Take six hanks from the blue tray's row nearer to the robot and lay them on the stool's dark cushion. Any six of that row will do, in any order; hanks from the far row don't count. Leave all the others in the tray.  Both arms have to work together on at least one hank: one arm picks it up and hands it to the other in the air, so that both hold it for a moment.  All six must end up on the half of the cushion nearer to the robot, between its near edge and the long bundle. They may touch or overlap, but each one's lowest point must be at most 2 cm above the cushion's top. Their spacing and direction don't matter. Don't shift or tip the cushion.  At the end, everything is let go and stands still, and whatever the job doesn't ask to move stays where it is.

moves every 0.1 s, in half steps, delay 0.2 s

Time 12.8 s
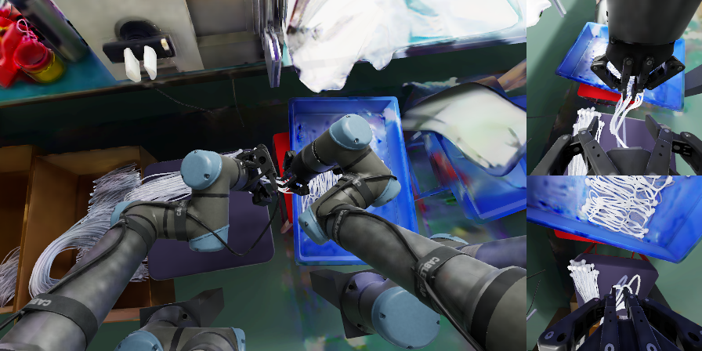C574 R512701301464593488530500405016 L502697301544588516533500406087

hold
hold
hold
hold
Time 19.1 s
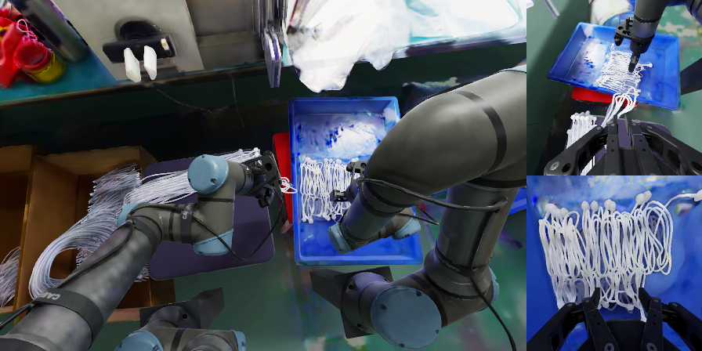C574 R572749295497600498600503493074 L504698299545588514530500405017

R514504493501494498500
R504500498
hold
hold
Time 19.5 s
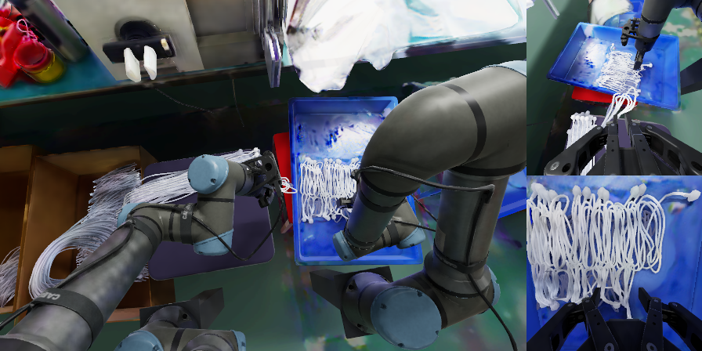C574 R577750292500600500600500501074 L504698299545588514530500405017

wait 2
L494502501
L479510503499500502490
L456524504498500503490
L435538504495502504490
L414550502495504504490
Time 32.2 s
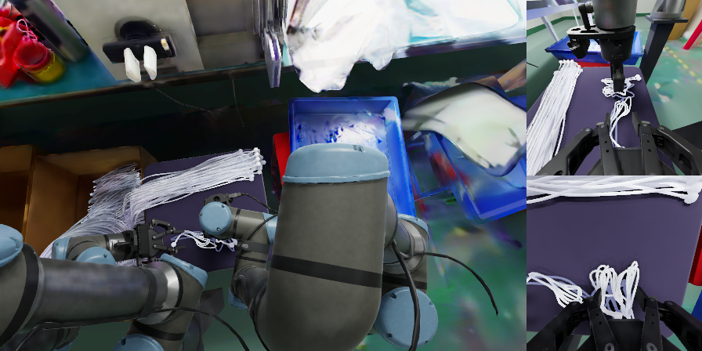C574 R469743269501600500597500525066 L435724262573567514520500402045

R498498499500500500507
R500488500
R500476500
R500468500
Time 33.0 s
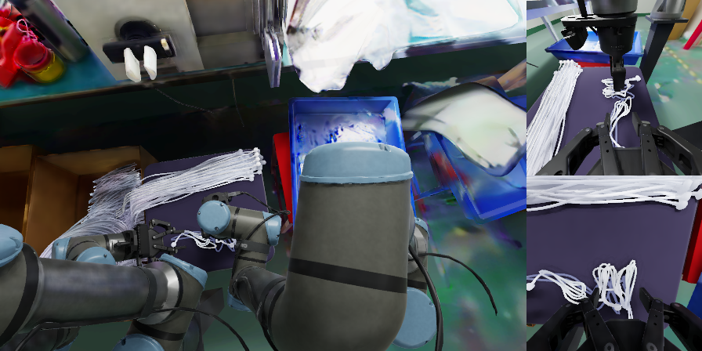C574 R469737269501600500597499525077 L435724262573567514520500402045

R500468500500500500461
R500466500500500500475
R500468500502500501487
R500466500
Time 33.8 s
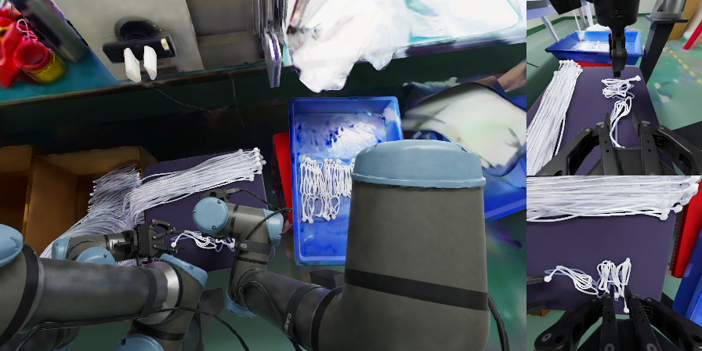C574 R469726269501600500597499525022 L435724262573567514520500402045

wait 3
R512502511
R545510537500504500500
R595520574500508500500
R645526600500512500500
R688530607500514500500
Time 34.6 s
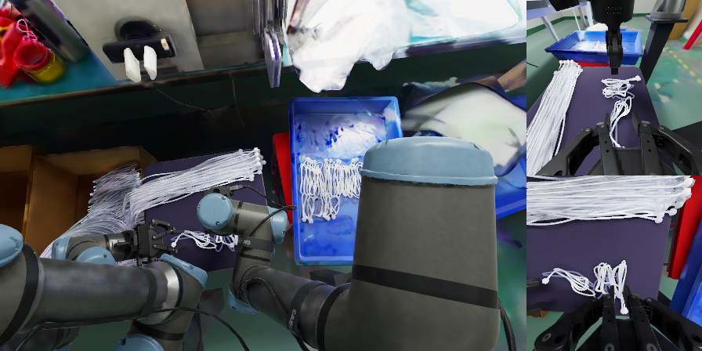C574 R473726273500600500597500524022 L435724262573567514520500402045

R721530598500516500500
R744528575500516500500
R748522544500516500500
R738516511500516500500
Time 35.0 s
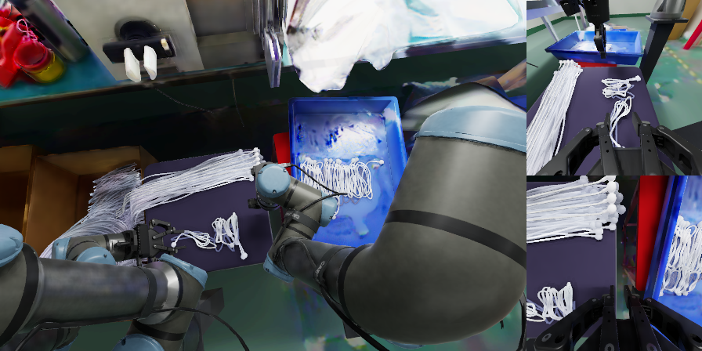C574 R508732292500600500599500515022 L435724262573567514520500402045

R713510484500516500500
R678506468500514500500
R633502464500510500500
R581500473500506500500
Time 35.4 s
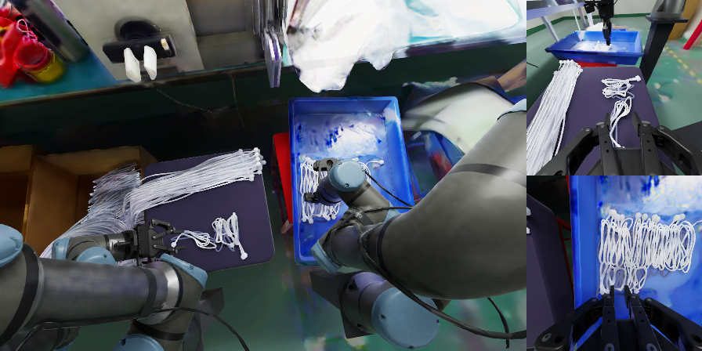C574 R550734294500600500600500505022 L435724262573567514520500402045

R536500486
R509500497
hold
hold
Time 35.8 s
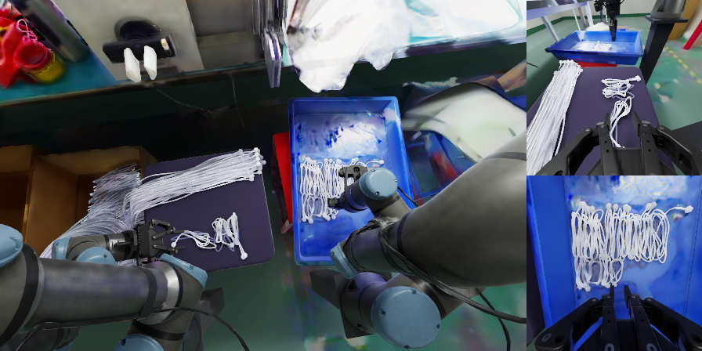C574 R563735289500600500600500501022 L435724262573567514520500402045

hold
R502510501
R501520503
R501528506
R499528509
R500528507
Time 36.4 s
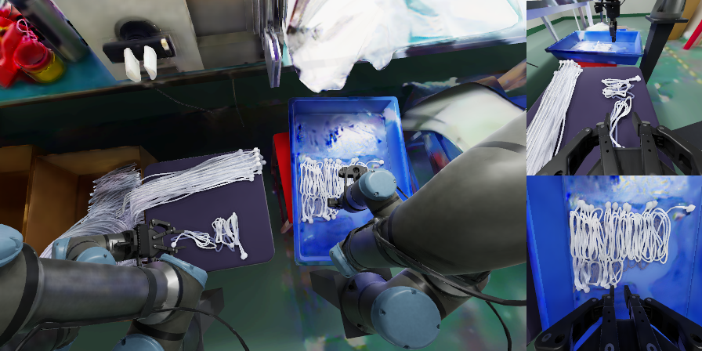C574 R564737290500600500600500501022 L435724262573567514520500402045

R500528507
R500528507
R500526507
R499520504
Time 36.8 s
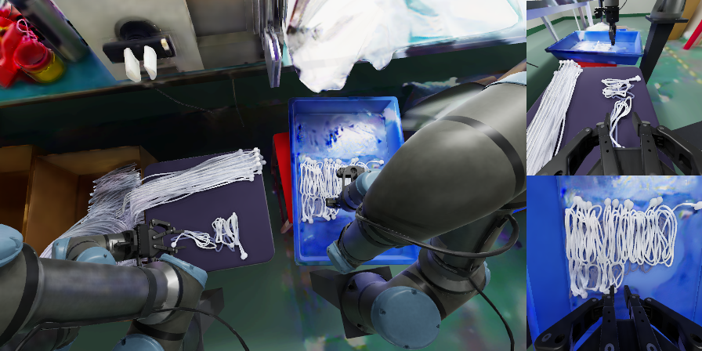C574 R564742291500600500600500501022 L435724262573567514520500402045

R499516504
R499516504
R499518504
R501512503
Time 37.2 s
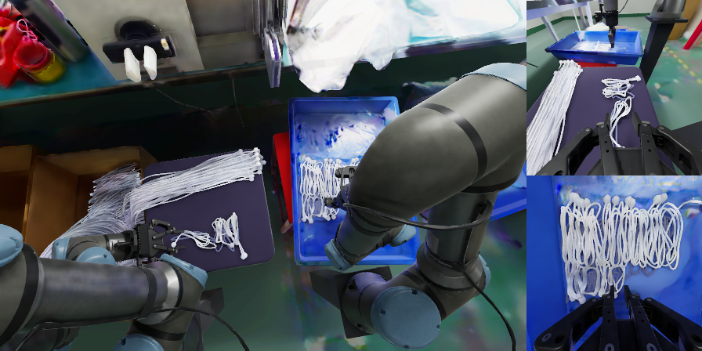C574 R564745292500600500600500501022 L435724262573567514520500402045

R501512503
R499512504
R499514504
R499512504
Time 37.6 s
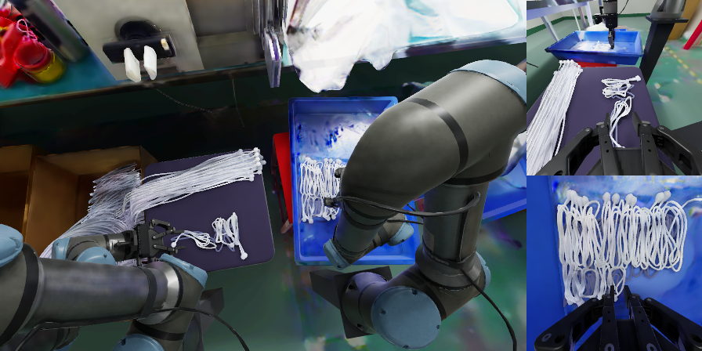C574 R564748293500600500600500501022 L435724262573567514520500402045

R499510502
R499510502
R500508500
R500508500
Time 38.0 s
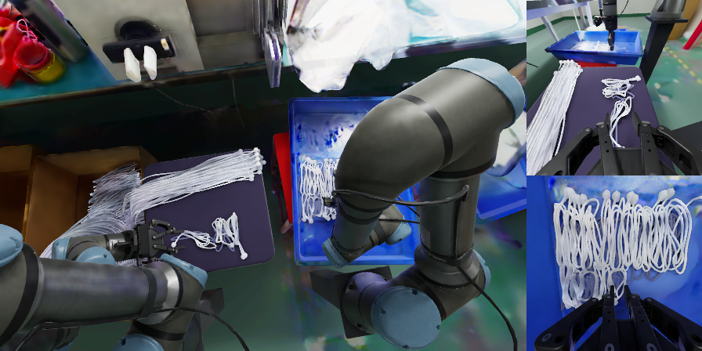C574 R564750293500600500600500501022 L435724262573567514520500402045

R500508500
R500508500
R500508500
R500506500
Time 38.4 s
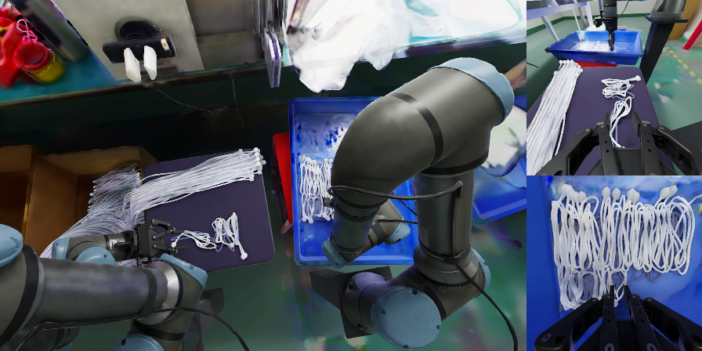C574 R564751293500600500600500501022 L435724262573567514520500402045

R499506502
R499506502
R500506500
R500506500
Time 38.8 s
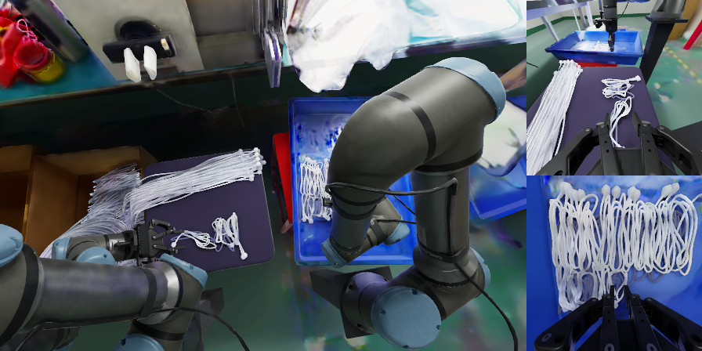C574 R564752293500600500600500501022 L435724262573567514520500402045

R500506500
R500506500
R500506500
R499506502
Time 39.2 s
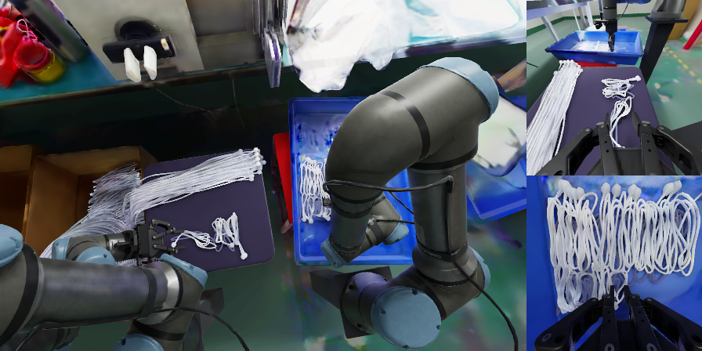C574 R564753293500600500600500501022 L435724262573567514520500402045

R499506502
hold
hold
hold
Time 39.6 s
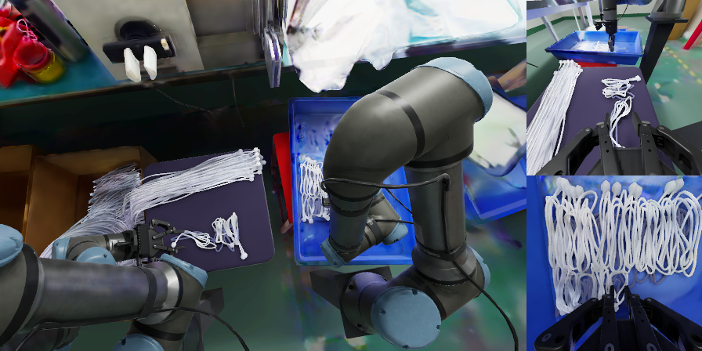C574 R563754293500600500600500501022 L435724262573567514520500402045

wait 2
R500502500
R500504500
R500506500
R500504500
R500504500
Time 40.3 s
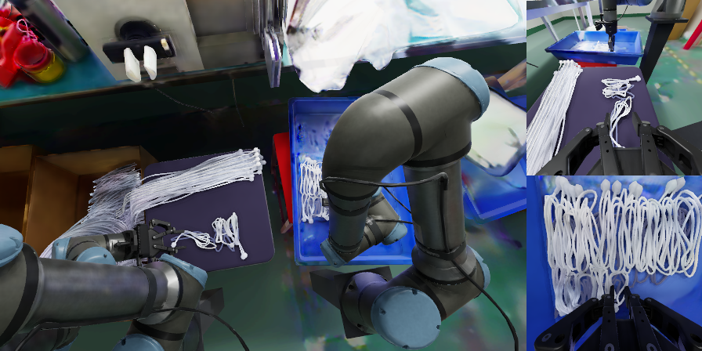C574 R563755293500600500600500501022 L435724262573567514520500402045

R500502500500500500478
R500502500499500502478
R500500500500500500479
R500500500500500500484
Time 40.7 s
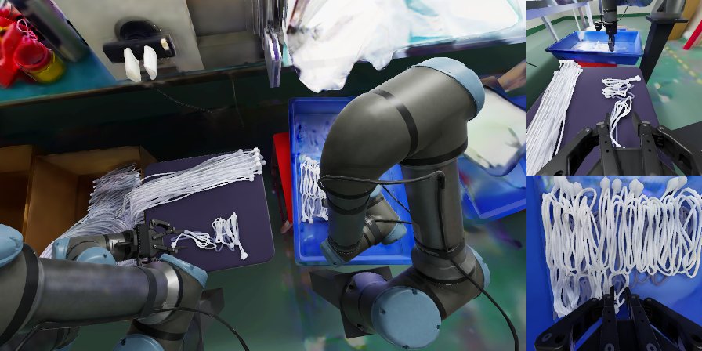C574 R563755293500600500600500501019 L435724262573567514520500402045

R500496500500500500484
R501492498500500500484
R501482498
R501474498
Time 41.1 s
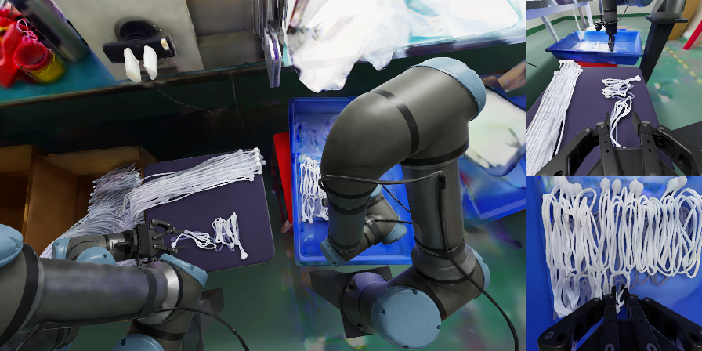C574 R563755293500600500600500501016 L435724262573567514520500402045

R500468500
R500468500
R500468500
R500470500
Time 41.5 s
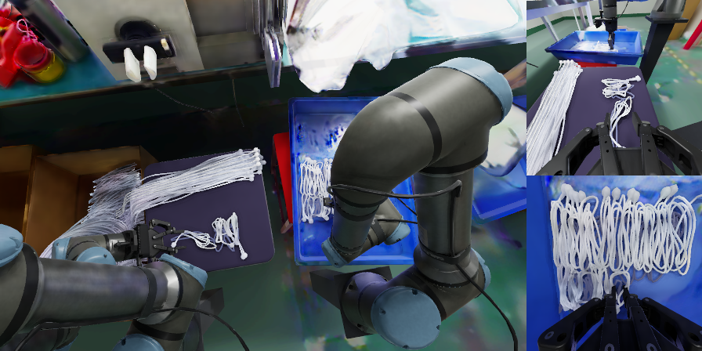C574 R564751293500600500600500501016 L435724262573567514520500402045

R500470500
R500470500
R500468500
R500468500
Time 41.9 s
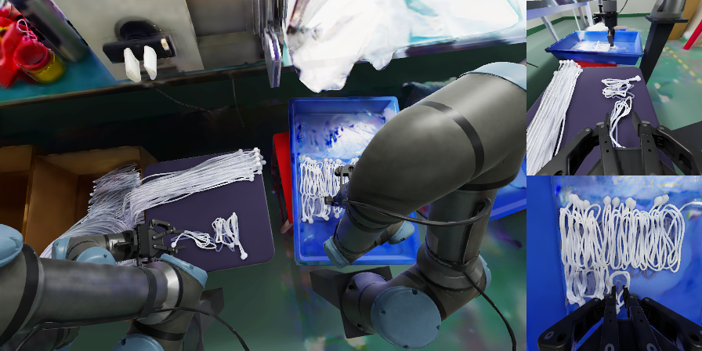C574 R564745293500600500600500501016 L435724262573567514520500402045

R501470498
R501470498
R501470498
R500470500
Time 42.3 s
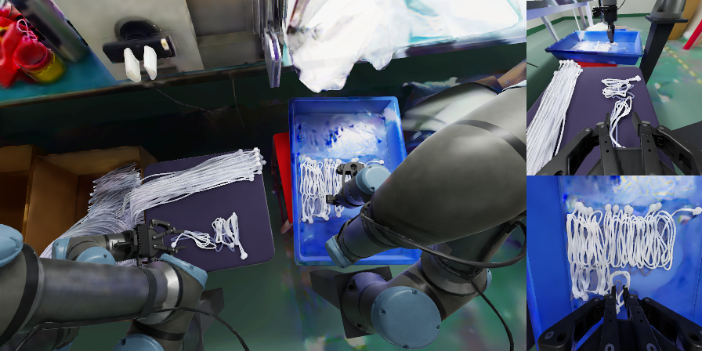C574 R564740293500600500600500501016 L435724262573567514520500402045

R500470500
R500470500
R500468500
R500470500
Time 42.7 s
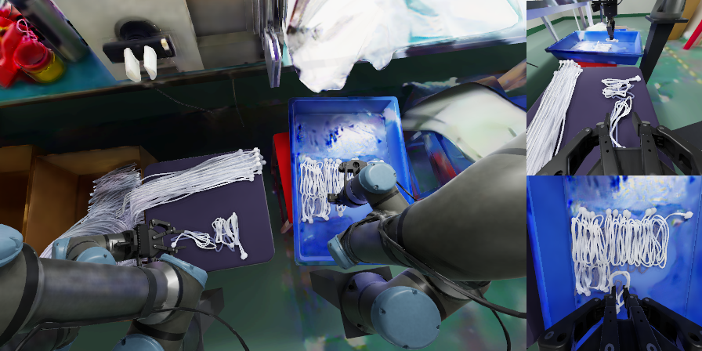C574 R564734293500600500600500501016 L435724262573567514520500402045

R499480502
R499492502
hold
hold
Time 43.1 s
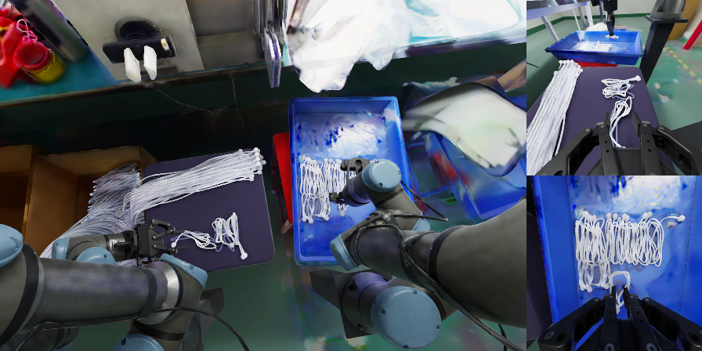C574 R564730293500600500600500501016 L435724262573567514520500402045

R488500504
R456502509500496500490
R409504514500492500490
R364506512498486499490
R326506501500484500490
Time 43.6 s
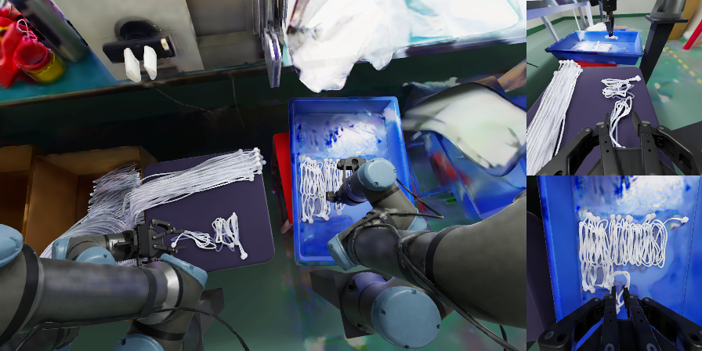C574 R559730294500600500600500502016 L435724262573567514520500402045

R301508480500482500490
R290510453500482500490
R294510429498482499490
R311510412500482500490
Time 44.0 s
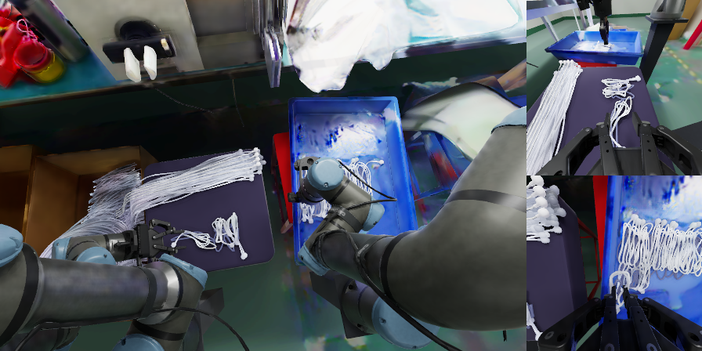C574 R527731293500600500599500512016 L435724262573567514520500402045

R342508406500484500490
R381508415500488500490
R426504441500494500490
R468502472
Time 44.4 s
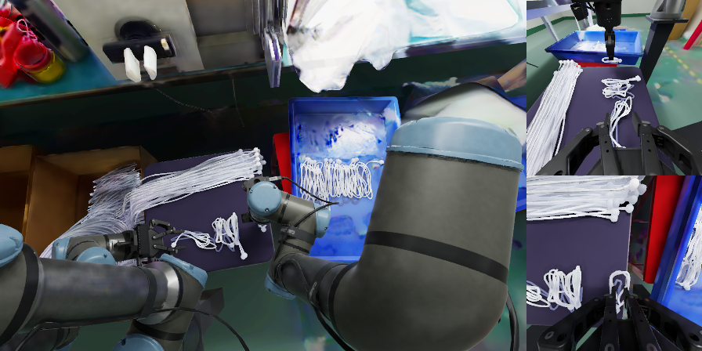C574 R495733278500600500597500523016 L435724262573567514520500402045

R493500493
hold
hold
hold
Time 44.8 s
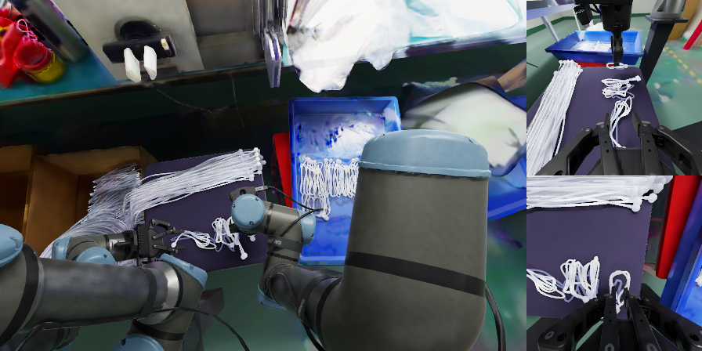C574 R488733273500600500597500525016 L435724262573567514520500402045

R500510500
R500520500
R500526500
R500526500
R500526500
R500526500
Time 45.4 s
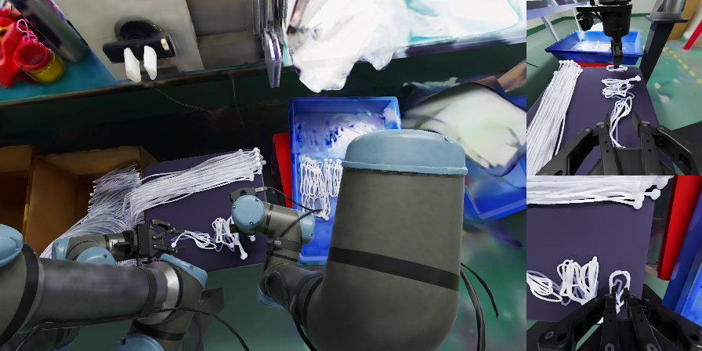C574 R488736273500600500597500525016 L435724262573567514520500402045

R500520500
R500514500
R500506500500500500514
R500502500500500500511
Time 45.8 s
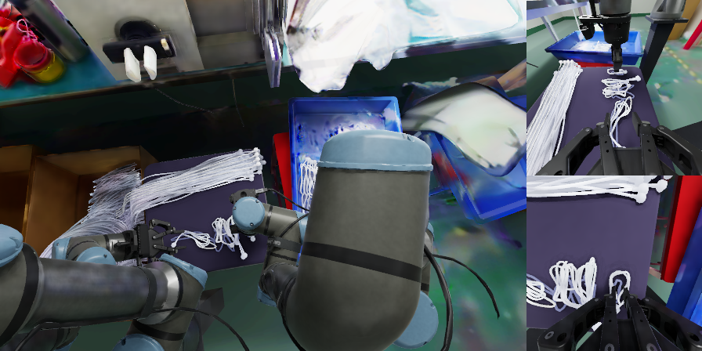C574 R488740273500600500597500525016 L435724262573567514520500402045

R500500500500500500511
hold
R500488500
R500476500
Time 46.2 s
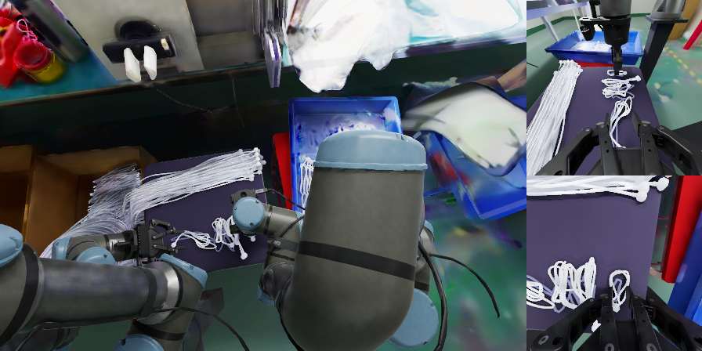C574 R488741273500600500597500525027 L435724262573567514520500402045

R500466500
R500468500
R501468498500500500533
R501468498500500500533
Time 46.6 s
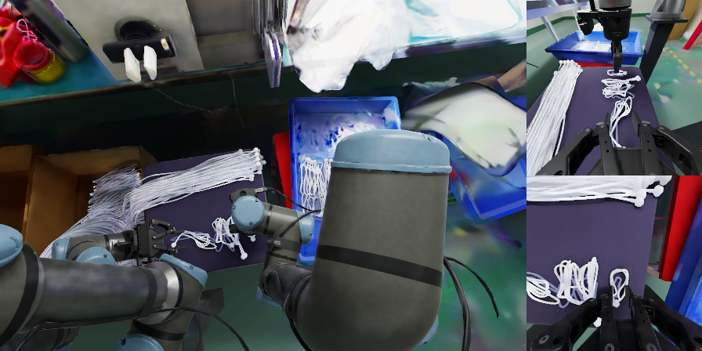C574 R488737273500600500597500525027 L435724262573567514520500402045

R500468500500500500532
R500468500500500500520
R500468500500500500508
R500466500
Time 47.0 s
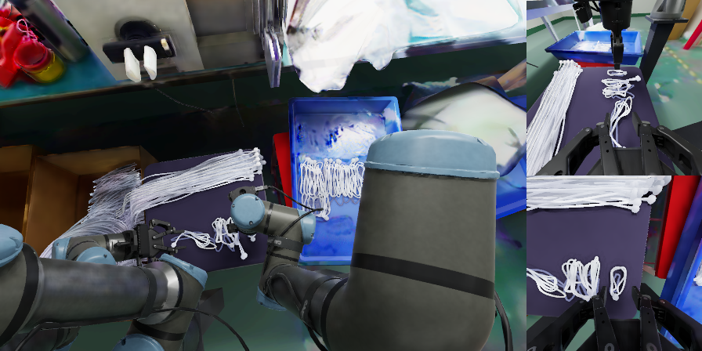C574 R488731273500600500597500525056 L435724262573567514520500402045

R500468500
R500468500
R500480500
R500490500
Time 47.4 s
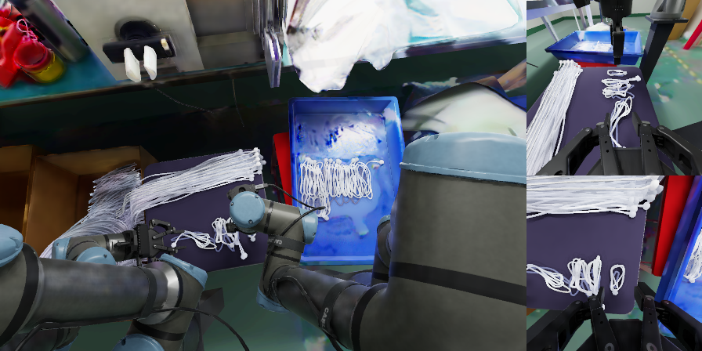C574 R488726273500600500597500525060 L435724262573567514520500402045

hold
hold
hold
hold
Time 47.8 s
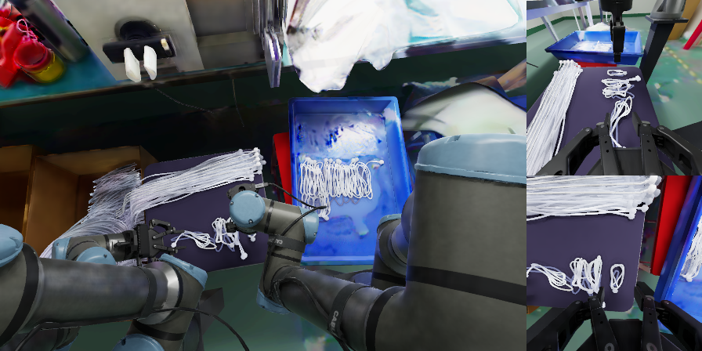C574 R488724273500600500597500525060 L435724262573567514520500402045

hold
hold
hold
hold
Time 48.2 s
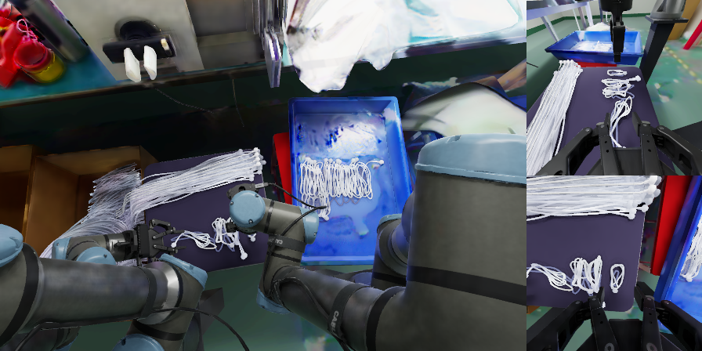C574 R488724273500600500597500525060 L435724262573567514520500402045

hold
hold
hold
hold
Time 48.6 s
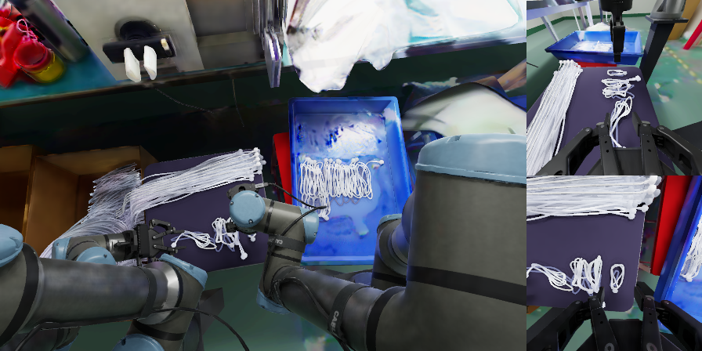C574 R488724273500600500597500525060 L435724262573567514520500402045

done
